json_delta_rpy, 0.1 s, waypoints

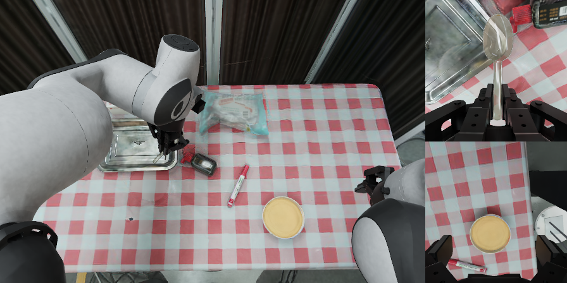R 327 -241 297, -1 1 -100, -100 0 1, 85. L 460 208 139, -32 17 -93, -48 -88 1, 8. Camera 201 36 882, 37 6 -93, 15 -99 0

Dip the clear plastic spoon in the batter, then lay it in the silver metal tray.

{"left": {"position": {"x": 3.9, "y": 41.0, "z": -10.0}, "rotation": {"roll": -1.8, "pitch": -4.4, "yaw": -2.5}, "grip": 0.00}}
